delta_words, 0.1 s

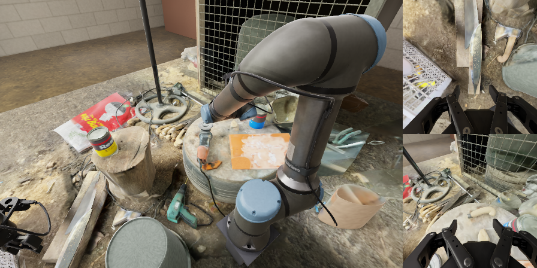R 140 547 889, -1 73 68, 100 -1 4, 88. L -582 687 208, 5 100 -2, 100 -5 3, 74. Camera 919, -1 66 75, 100 1 0

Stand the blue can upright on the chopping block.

R right 124 down 11 near 19 tipaway 1 cw 12 tipleft 1 L open 1
